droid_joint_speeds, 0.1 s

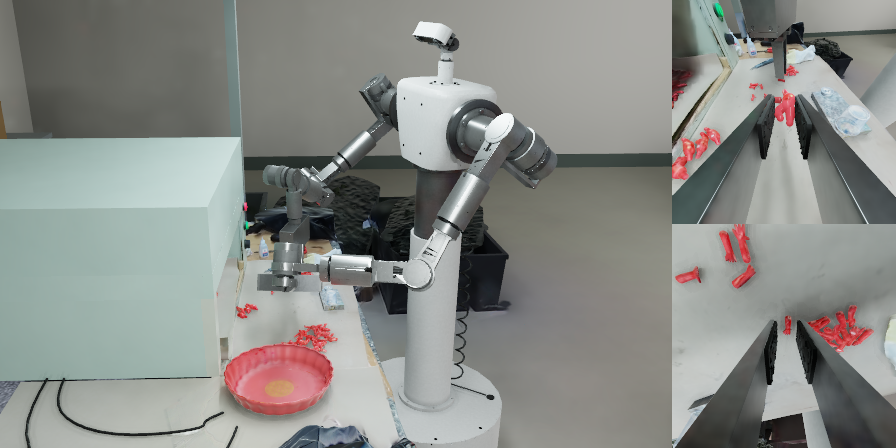R joints 144 -94 -128 -73 31 118 78, 427 -110 32, 0 0 -100, -57 -82 1, 17. L joints -127 -83 131 -61 -93 80 88, 488 78 94, -32 -84 -44, -93 37 -2, 18. Camera 953 1673 878, -33 -88 -34, -94 35 0

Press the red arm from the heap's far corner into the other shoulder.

[0.00, 0.00, 0.00, 0.00, -0.01, 0.01, 0.01, 0.84, 0.00, 0.00, 0.00, 0.00, 0.00, 0.00, 0.00, 1.00]
